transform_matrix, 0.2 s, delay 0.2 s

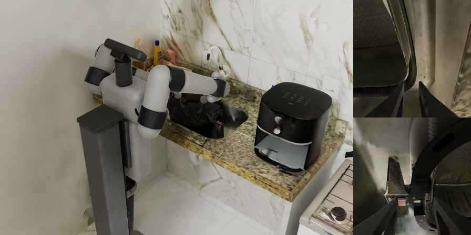R 516 -14 163, 27 -2 -96, 4 100 -1, 44. L 443 160 157, 12 21 -97, -99 15 -9, 17. Camera -898 -983 1337, 63 53 -56, 64 -77 0
right matrix: -0.963 0.036 0.267 0.516 0.032 0.999 -0.016 -0.014 -0.267 -0.007 -0.964 0.163; gripper: 0.044
left matrix: -0.123 -0.985 0.120 0.443 -0.966 0.147 0.213 0.160 -0.227 -0.089 -0.970 0.157; gripper: 0.017

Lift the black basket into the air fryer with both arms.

right matrix: -0.965 0.029 0.259 0.517 0.028 1.000 -0.009 -0.012 -0.259 -0.001 -0.966 0.146
left matrix: -0.128 -0.985 0.120 0.440 -0.965 0.151 0.213 0.159 -0.228 -0.088 -0.970 0.137
